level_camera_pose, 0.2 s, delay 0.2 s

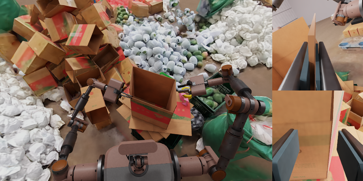R 289 874 609, -88 47 9, 13 4 99, 36. L -42 828 519, 91 -1 -41, -36 47 -81, 3. Camera 1940, -1 83 57, 100 1 0
R572718402412547509513504599036 L489707380591499459464547419003

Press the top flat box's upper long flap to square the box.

R568693403428566523532502595035 L489707380591499459464547419000
